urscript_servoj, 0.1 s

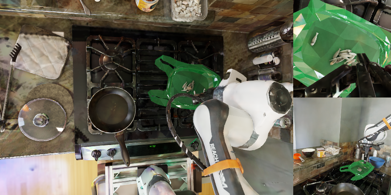R joints -25 -11 7 -138 1 129 -37, 447 -142 164, 1 -1 -100, -30 95 -1, 4. Camera 452 209 770, -1 -21 -98, 0 -98 21
servoj([-0.4280, -0.1856, 0.1214, -2.4145, 0.0261, 2.2500, -0.6426])
rq_move(244)

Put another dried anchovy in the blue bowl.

servoj([-0.4259, -0.1681, 0.1221, -2.3905, 0.0343, 2.2330, -0.6496])
rq_move(255)
